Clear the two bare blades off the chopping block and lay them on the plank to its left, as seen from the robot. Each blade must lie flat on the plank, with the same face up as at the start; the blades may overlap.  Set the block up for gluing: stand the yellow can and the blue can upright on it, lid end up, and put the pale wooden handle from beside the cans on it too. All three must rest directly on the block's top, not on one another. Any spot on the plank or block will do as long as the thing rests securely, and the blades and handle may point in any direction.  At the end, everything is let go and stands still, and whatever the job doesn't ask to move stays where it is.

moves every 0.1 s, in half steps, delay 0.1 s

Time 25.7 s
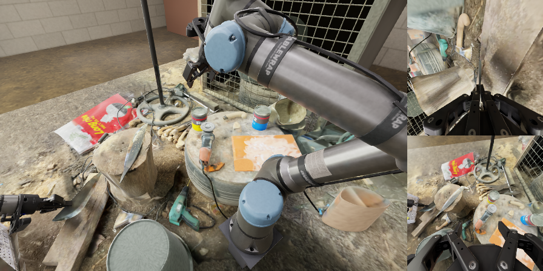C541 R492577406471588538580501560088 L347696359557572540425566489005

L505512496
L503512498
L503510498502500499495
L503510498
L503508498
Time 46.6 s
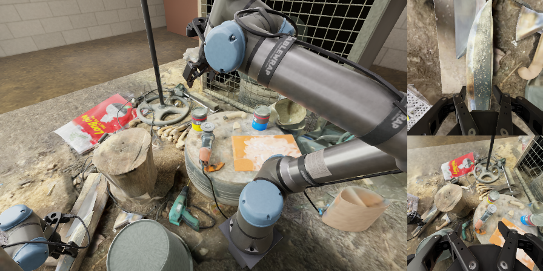C541 R492577406471588538580501560088 L358716314505600498600495502075

L500470500
L500442500
L494400499
L494382495
L485370481
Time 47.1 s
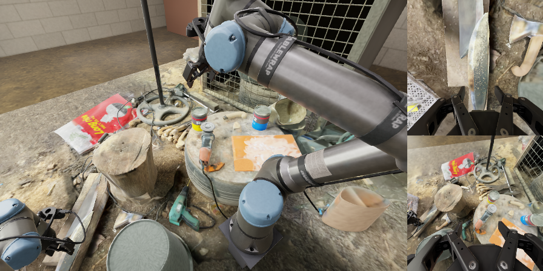C541 R492577406471588538580501560088 L358701313505600498600495503074

L481372472
L471382452
L467388444
L476432458
L491470482
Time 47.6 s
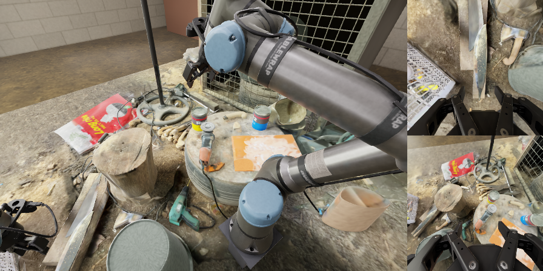C541 R492577406471588538580501560088 L352676303505600498600495503074

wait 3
R496502505
R486510518
R474524538501502502500
R462540559
R457556578502502503500
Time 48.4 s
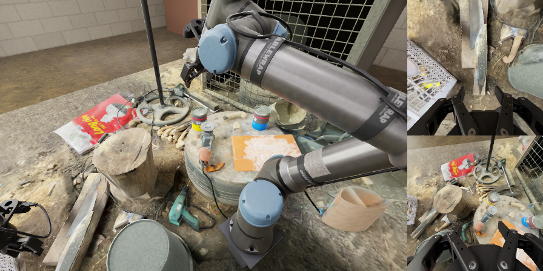C541 R488581411470587538581501559088 L352676303505600498600495503074

R456572594504502505500
R462586605505504506500
R471600613505504504500
R480610616505504504500
R493620616507502502500
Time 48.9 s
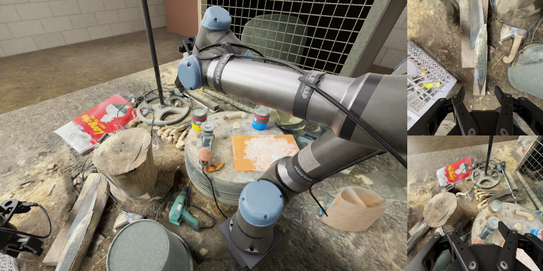C541 R480600435469585542582502557088 L352676303505600498600495503074

R508626610506504505500
R522628601508504504500
R534626587508504504500
R542618574507502502500
R546610560507502502500
